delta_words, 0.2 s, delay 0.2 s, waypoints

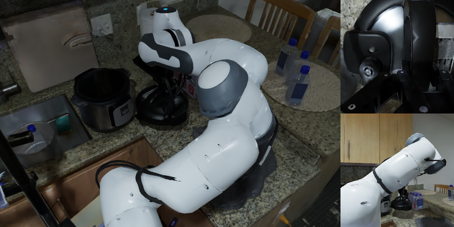R -29 739 877, -3 100 0, -67 -2 74, 30. Camera 1093, 0 70 71, 100 0 0

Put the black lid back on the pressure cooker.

R left 4 up 112 away 3 ccw 1 tipright 2 close 29
